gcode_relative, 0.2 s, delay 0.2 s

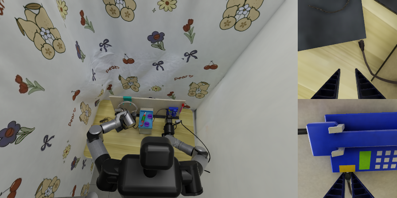R 563 -164 175, 100 -5 -1, -1 0 -100, 12. L 423 184 75, 16 8 -98, 46 -89 0, 29. Camera -82 22 1413, 52 -1 -85, 2 -100 2

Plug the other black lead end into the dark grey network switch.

T1 G91 G1 X0.1 Y1.1 Z-0.1 A-0.1 B0.0 C-0.4 S28.0
T2 G91 G1 X0.0 Y0.0 Z0.0 A0.0 B0.0 C0.0 S29.5
